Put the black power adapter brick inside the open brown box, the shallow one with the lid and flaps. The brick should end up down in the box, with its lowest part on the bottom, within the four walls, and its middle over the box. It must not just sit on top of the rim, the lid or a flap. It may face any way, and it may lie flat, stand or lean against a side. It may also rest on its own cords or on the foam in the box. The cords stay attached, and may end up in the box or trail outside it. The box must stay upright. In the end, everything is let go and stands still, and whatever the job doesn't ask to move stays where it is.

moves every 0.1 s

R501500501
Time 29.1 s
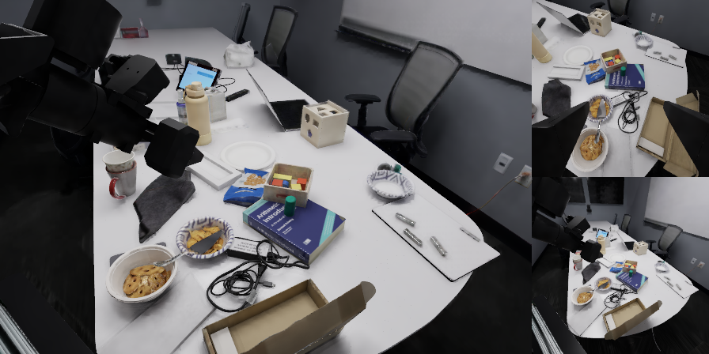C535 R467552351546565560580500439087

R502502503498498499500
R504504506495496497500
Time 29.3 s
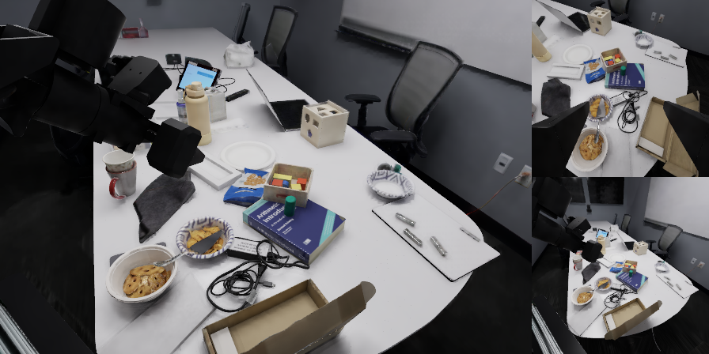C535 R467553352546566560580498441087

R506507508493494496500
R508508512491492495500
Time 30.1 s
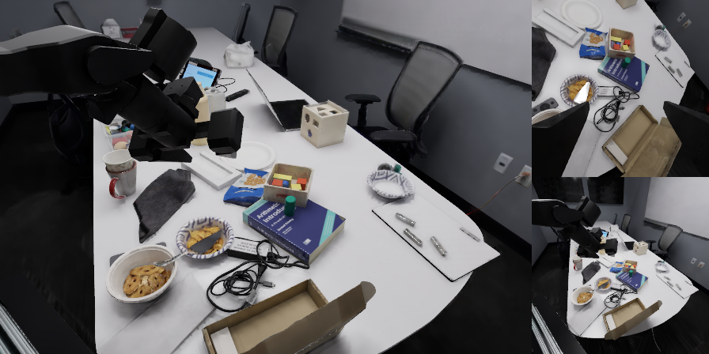C535 R476565365538578549592469478087

R516530523483480493500
R516533523483478493500
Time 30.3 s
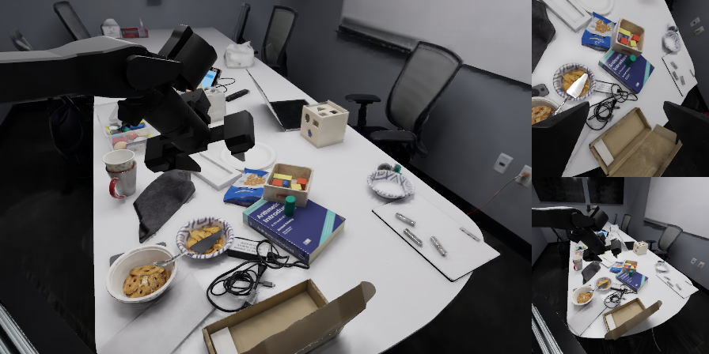C535 R480572369535582545593463496087

R516536523483477493500
R516540522483476493500
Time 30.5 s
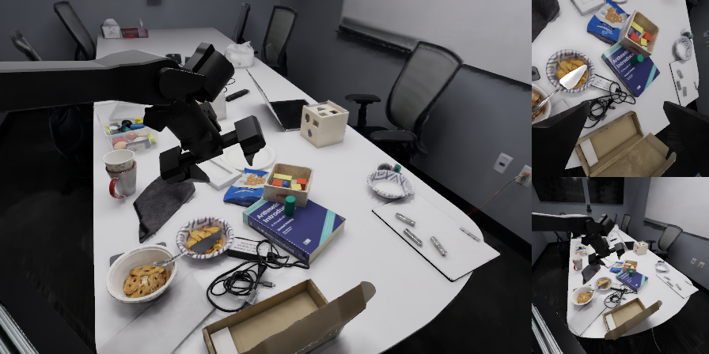C535 R483580374531586540590460516087

R514543521483476494500
R513545519483475495500
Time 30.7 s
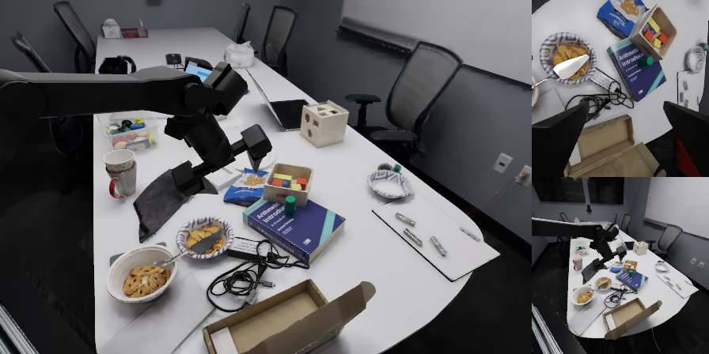C535 R485589378527590535584460536087

R512546517484475496500
R510546516486475497500
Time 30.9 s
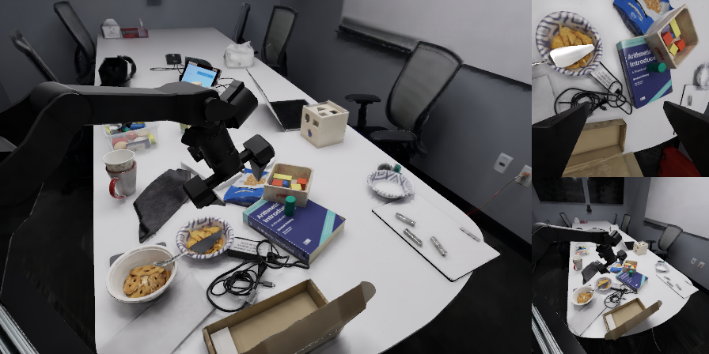C535 R487598381523593530575463555087

R509548513486476498500
R507548510487476498500
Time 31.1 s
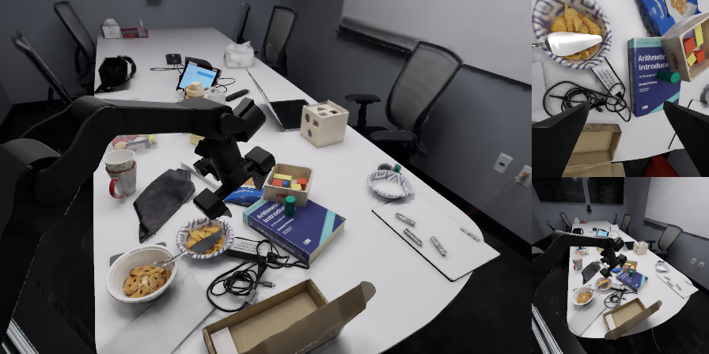C535 R489608383519595525564469570087

R505546509489477499500
R504544507490478499500
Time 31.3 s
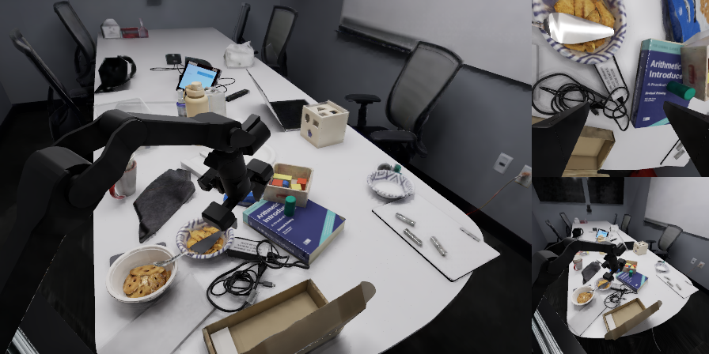C535 R489618385516597520552474581087

R503540505491480499500
R501537504492482500500
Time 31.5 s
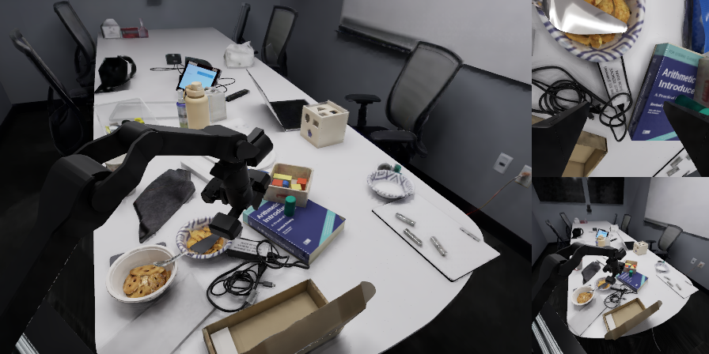C535 R490626385513598517540479589087

R501533502493484501500
R500528502494486501500
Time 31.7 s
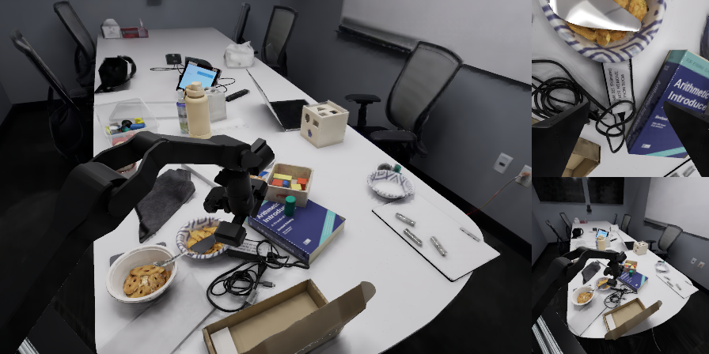C535 R490632386511599513531484594087

R500522501495489500500
R499516501497492500500
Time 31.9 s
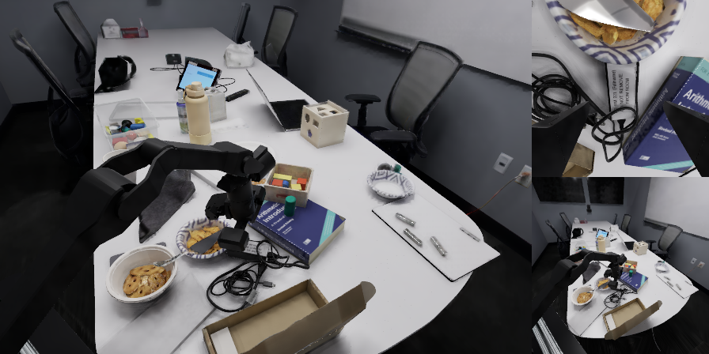C535 R489636386509599511524487596087

R501509500499496500500
R501503500
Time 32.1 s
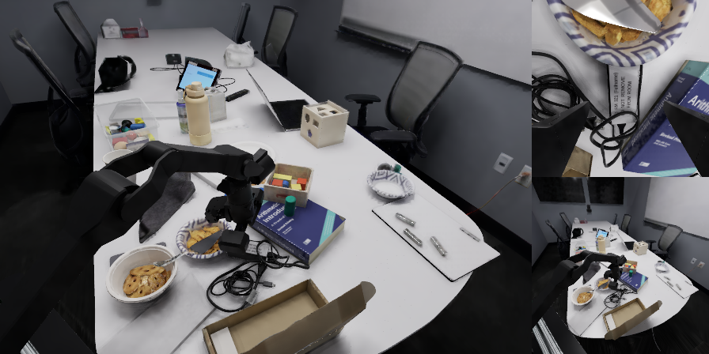C535 R489638386509599510522488597087

R501500501
hold
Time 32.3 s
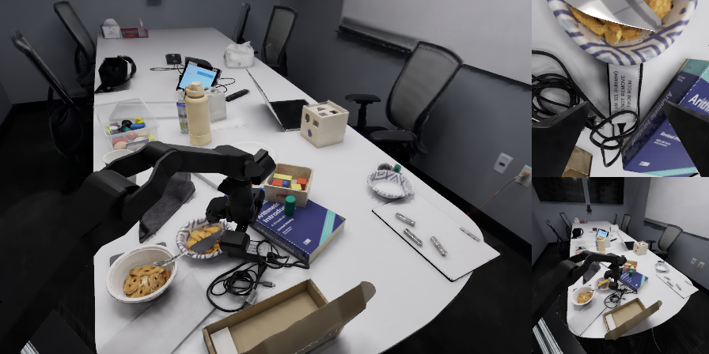C535 R489638386509599510522488597087

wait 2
R499502500500499500495
R500503500500499500495
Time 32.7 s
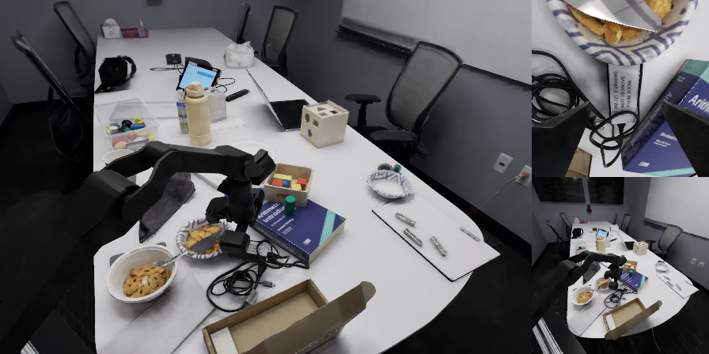C535 R489638386509599511521488597081

R501507499500500500488
R501511499500500500490
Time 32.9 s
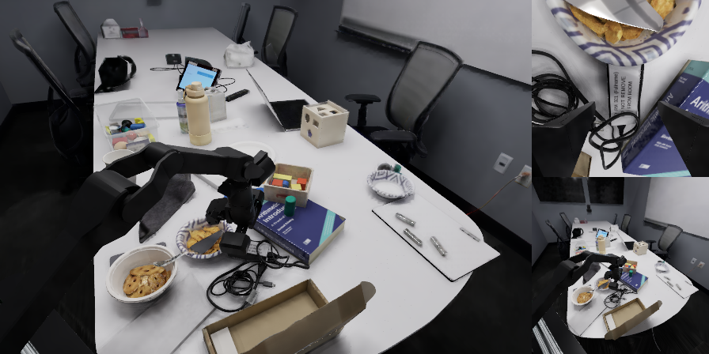C535 R489640385509599511521488597069

R500513500500499500493
R500513501
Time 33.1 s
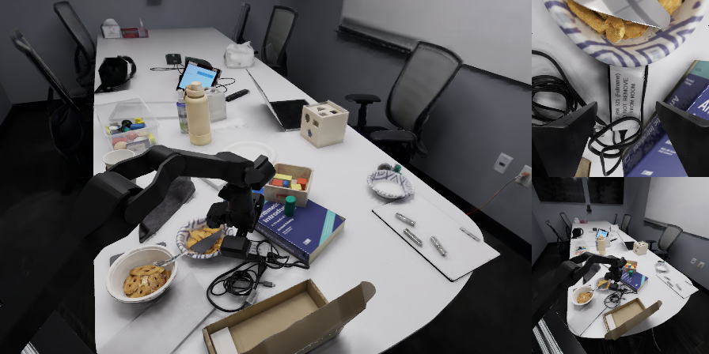C535 R490642385509599511521488597066

R501513501
R502514501
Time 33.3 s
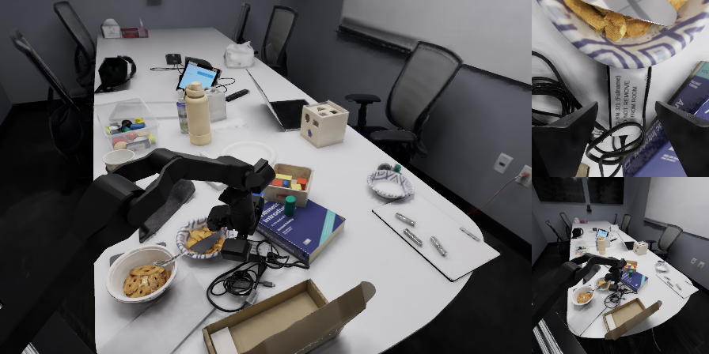C535 R490645385509599510521488597066

R501513502
R501513502
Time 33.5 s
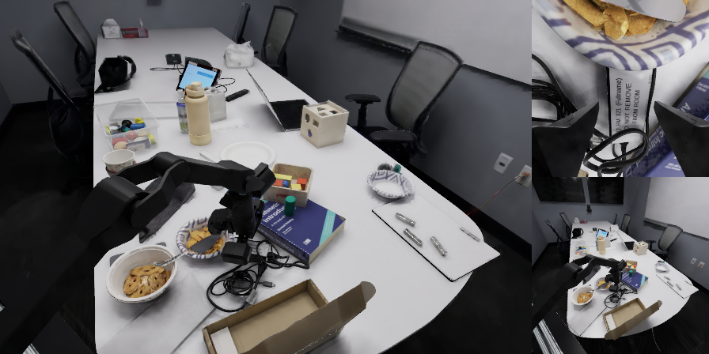C535 R490648386509599510521488597064

R500508503
R501505501
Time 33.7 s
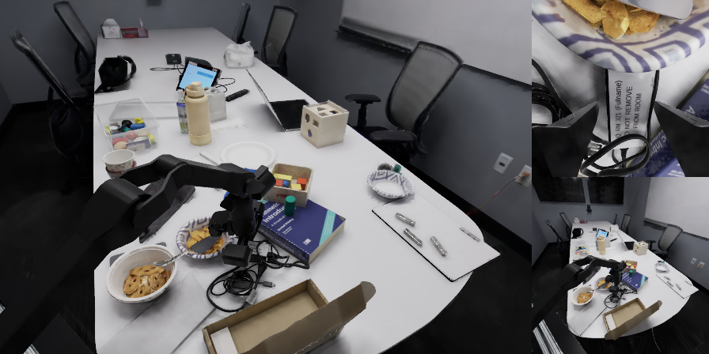C535 R490649386509599510520488597064

R502502501500500500460
R500501501500500501460
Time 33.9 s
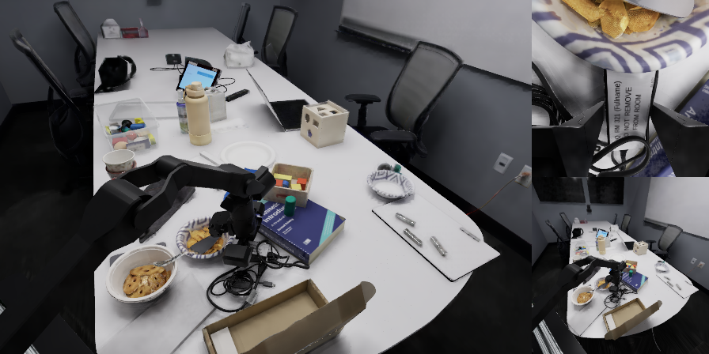C535 R490650386509599510521488597047

R500500500500500500460
R500500500500500500460
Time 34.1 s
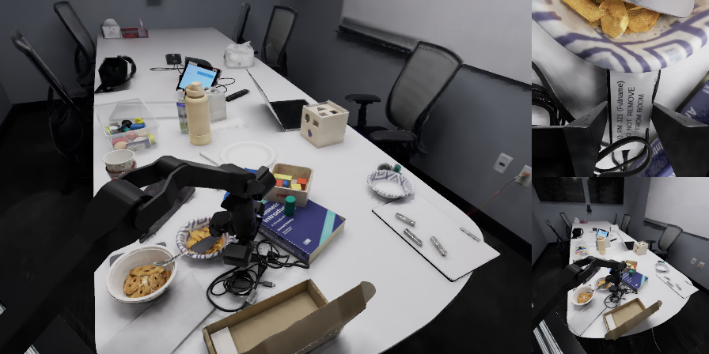C535 R490650386508599510521488597043

R499500500500500500460
R500499500500500500460
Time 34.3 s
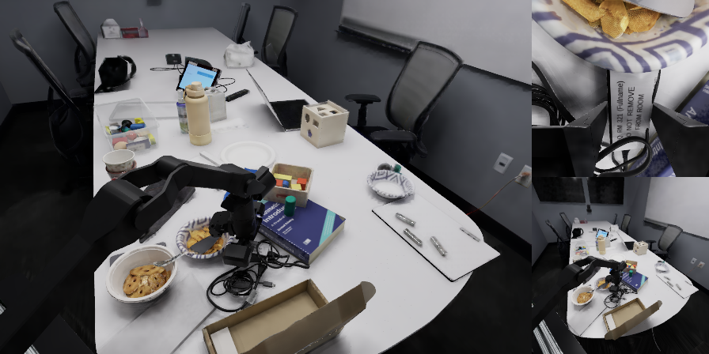C535 R490650386508599510521488597043

R501500499
R503498498
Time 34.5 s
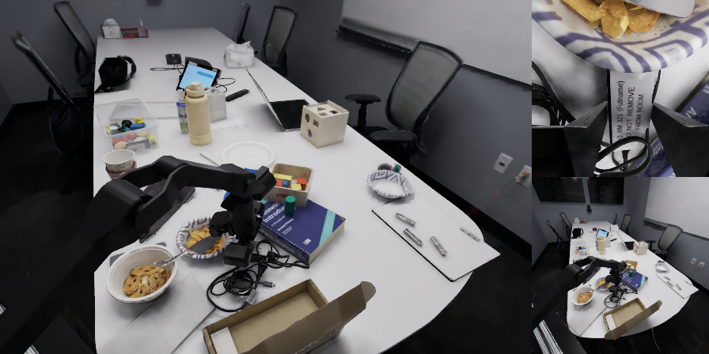C535 R490650386508599510521488597043

R505495495
R508493493
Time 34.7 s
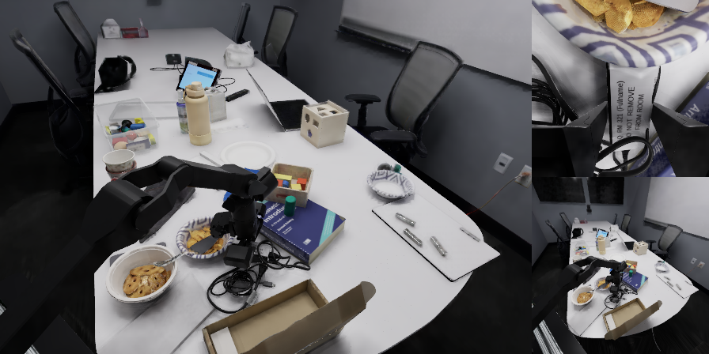C535 R491649384508599510521489597043

R510490493
R510489493
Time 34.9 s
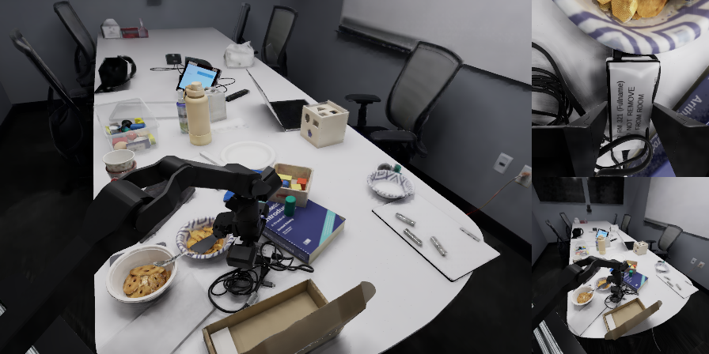C535 R493648383508599510521489597043

R507492496
R503490497
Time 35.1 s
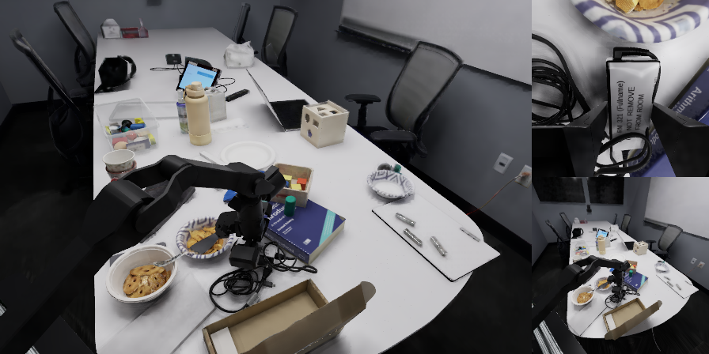C535 R495646382508599510521489597043

R502486498
R502484497
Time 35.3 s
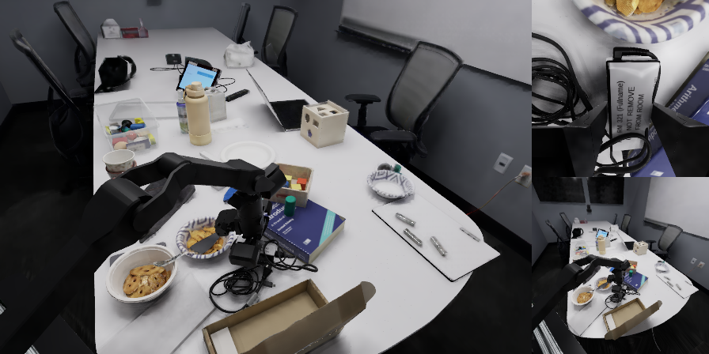C535 R495644381508599510521489597043

R502485498
R501486498
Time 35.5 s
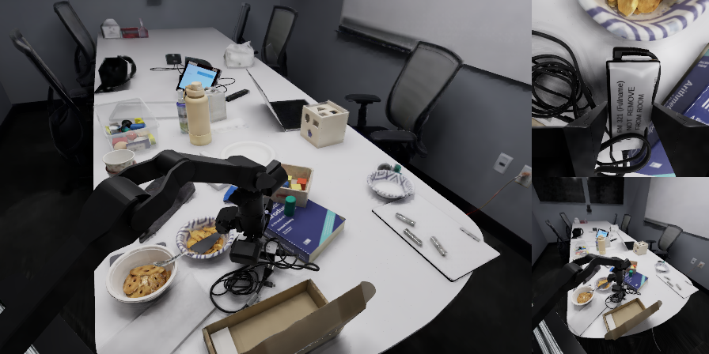C535 R495641381508599510521489597043

R500484498
R500484498
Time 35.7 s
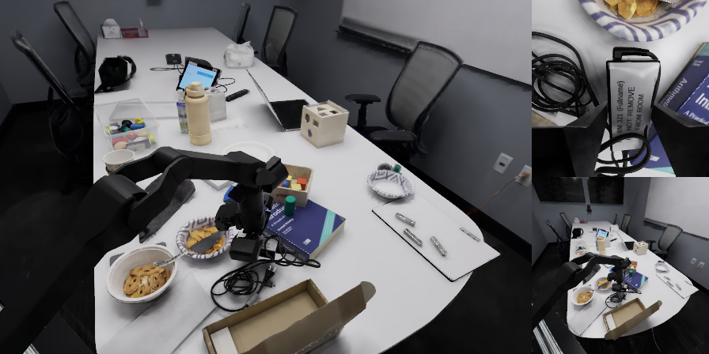C535 R495638381508599510521489597043

R500483499
R500485499
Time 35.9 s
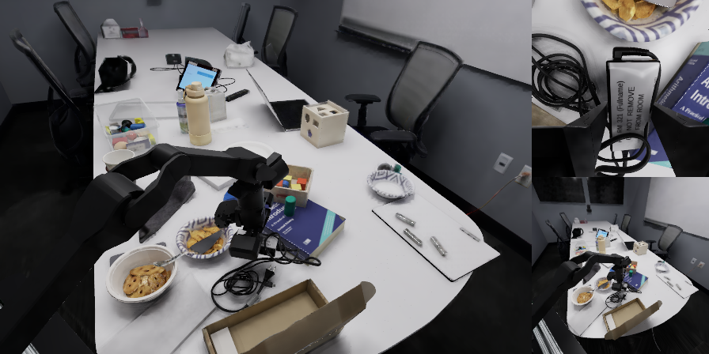C535 R495636380508599510521489597043

R500485498
R500484498
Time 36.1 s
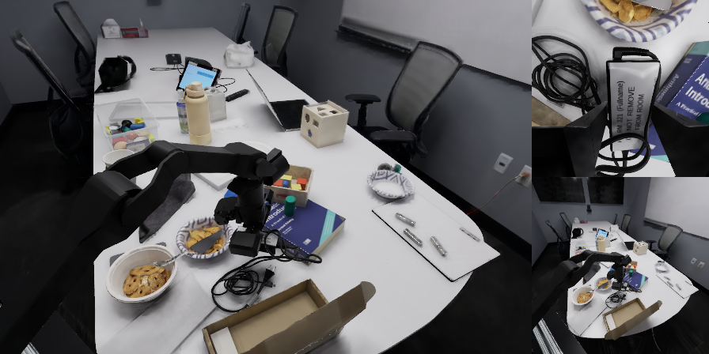C535 R495633380508599510521489597043

R500483499500500499490
R500483498
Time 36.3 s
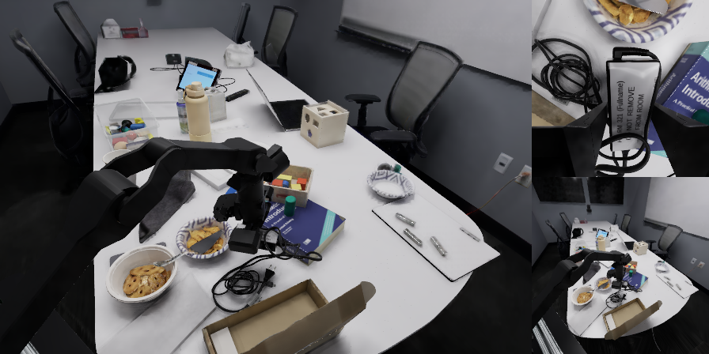C535 R495630379508599510521489597043

R500487499
R501488499
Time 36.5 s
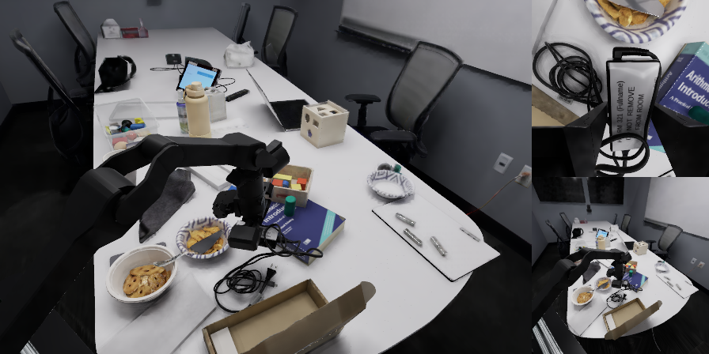C535 R495628379508599510521489597043

R500487500
R500491499
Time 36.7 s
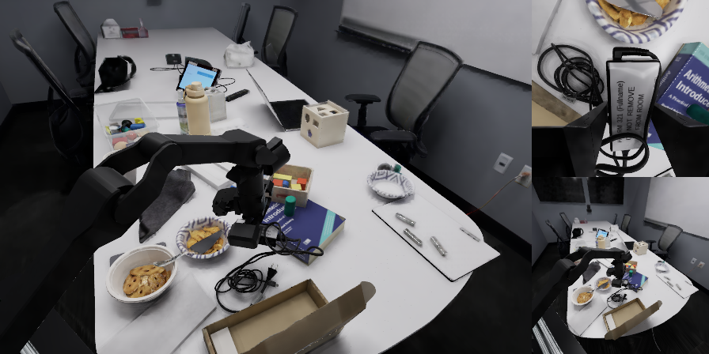C535 R495626379508599510521489597043

R501495501
hold
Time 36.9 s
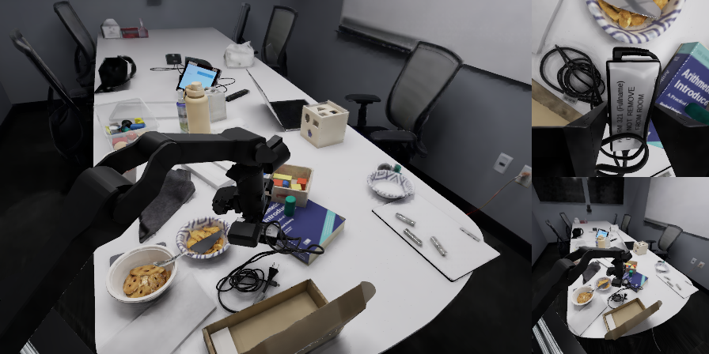C535 R495625379508599510521489597043

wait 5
R500499500500501500490
R501500498500503500490
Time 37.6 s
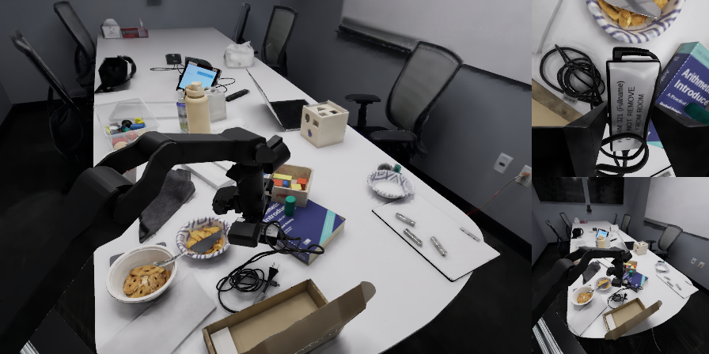C535 R495625379508599510521489597043

R502500497500506500490
R502501495499509500490
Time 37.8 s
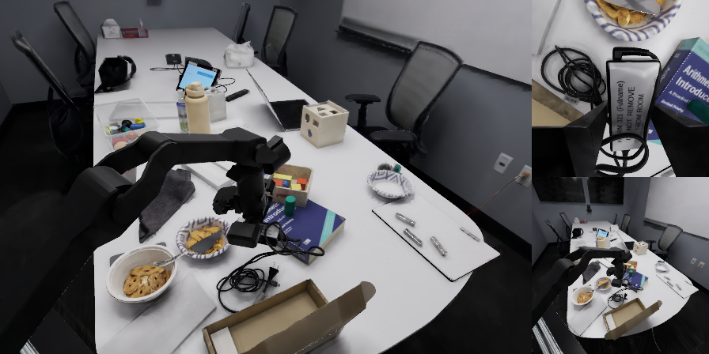C535 R496625378509599509525489596043

R503502493499512501490
R504503492500515501490
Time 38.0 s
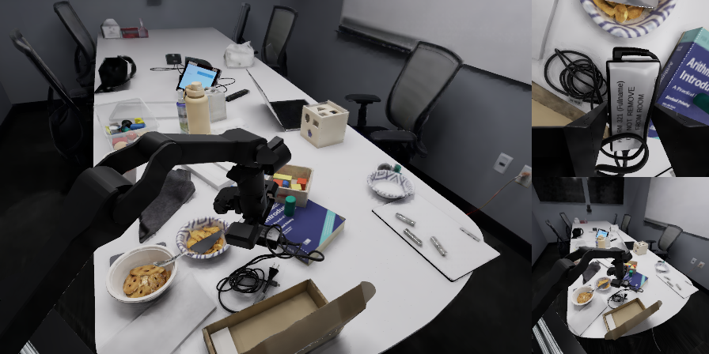C535 R496626377509599507534490594043

R505503490500518501490
R505504488499520501490
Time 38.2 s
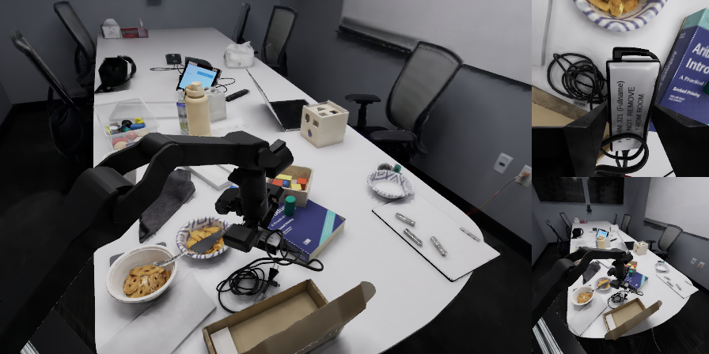C535 R497626375510599506546490588043

R506503488499522501490
R505504486499524502490
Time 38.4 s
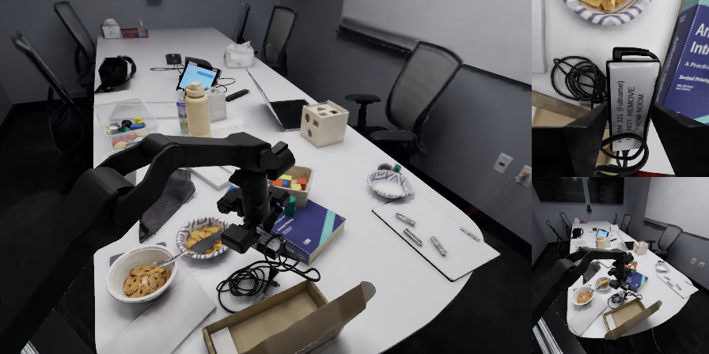C535 R499627373510599504559491580043

R505505486499525501490
R507505485499527500490
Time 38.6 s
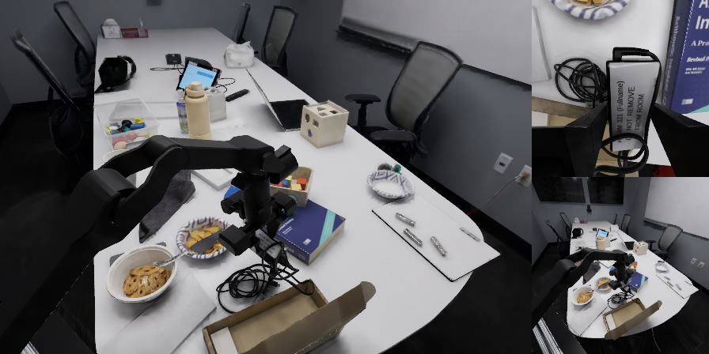C535 R500628370511599500572492569043

R506504484499528500490
R506504484499529500490
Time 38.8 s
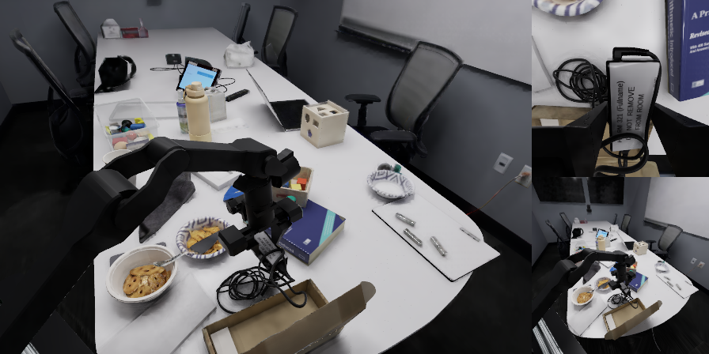C535 R501628367512599497584492553043

R505505482499530500490
R506504483500530499490
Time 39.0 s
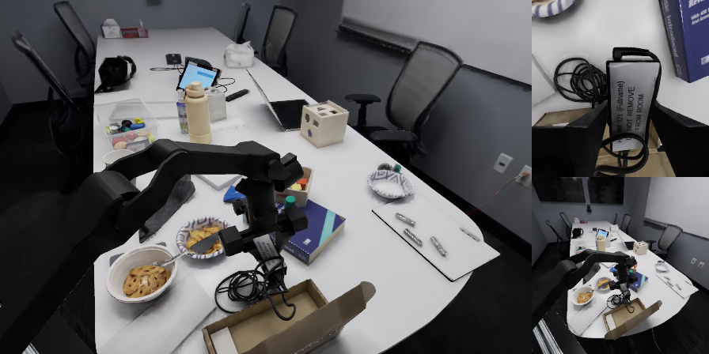C535 R502629363511599494593491535043

R505505482499530498490
R506503483499530497490
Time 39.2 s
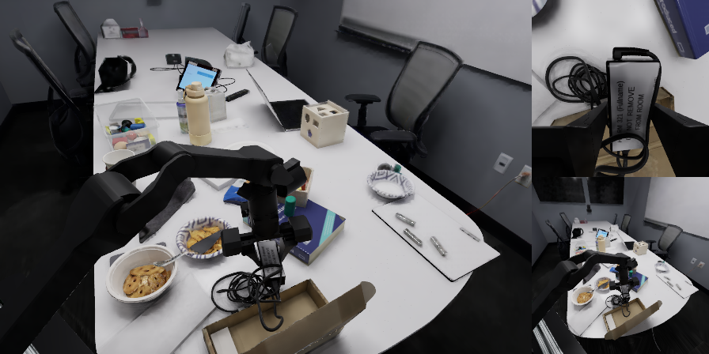C535 R504630360512599490598489515043

R505503482499531497490
R504504482500531497490
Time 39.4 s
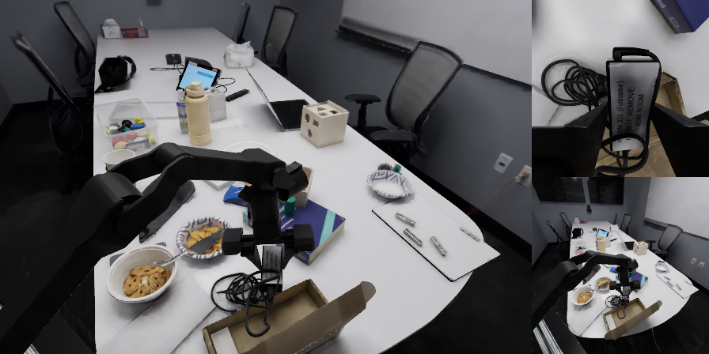C535 R504631356512598487599487494043

R504505482500530497490
R504503483499528497490
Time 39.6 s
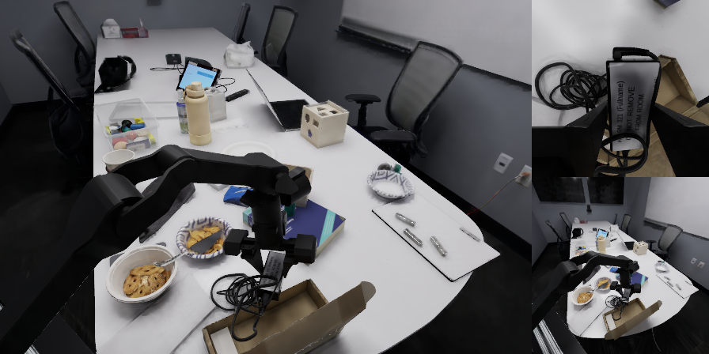C535 R506631353512598484595484474043

R504503484499528496490
R503503484499527496490
